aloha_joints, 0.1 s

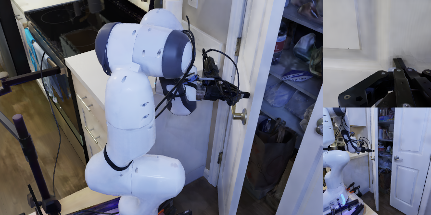R joints 51 2 -15 -140 -102 115 -35, 154 -562 143, -49 -85 -20, -86 51 -1, 0. Camera -499 248 877, 65 -43 -63, -55 -83 0
[0.884, 0.040, -0.261, -2.443, -1.778, 2.008, -0.611, 0.00]

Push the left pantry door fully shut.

[0.801, 0.058, -0.312, -2.411, -1.906, 2.142, -0.564, 0.00]
